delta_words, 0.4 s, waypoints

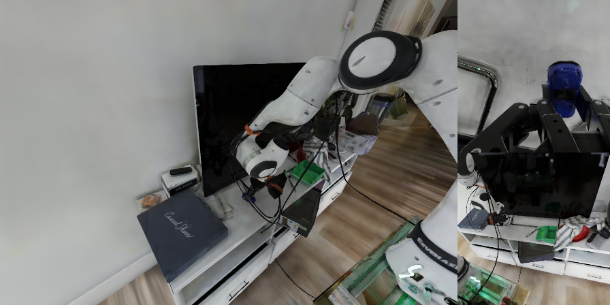R 119 623 592, -25 96 14, -51 0 -86, 31. Camera 670, 2 53 85, 100 -3 0

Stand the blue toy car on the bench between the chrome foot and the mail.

R left 2 down 30 away 2 tipnear 1 cw 1 close 31
